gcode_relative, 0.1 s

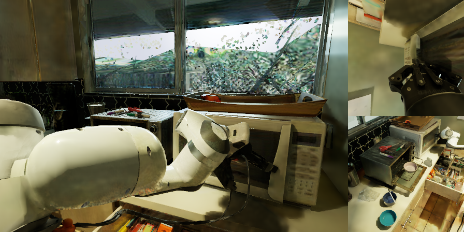R 699 -596 155, 53 -68 -50, 80 60 2, 9. Camera 32 -610 437, 86 48 -18, 49 -87 -1

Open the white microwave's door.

G91 G1 X-20.5 Y5.4 Z0.2 A0.2 B0.0 C-3.2 S0.1
